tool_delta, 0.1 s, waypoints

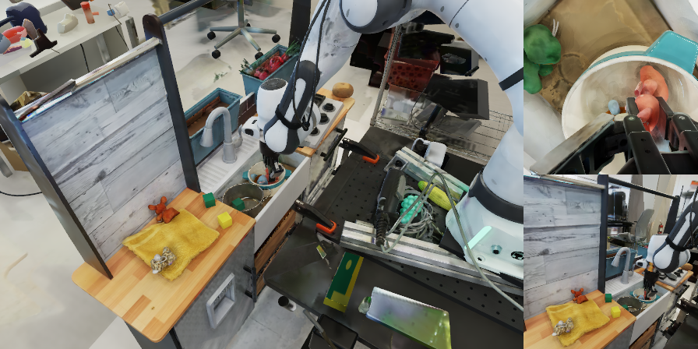R 29 855 845, 0 100 0, 32 0 -95, 21. Camera 926, 0 71 71, 100 0 0

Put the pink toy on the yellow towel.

R503506455500501501479
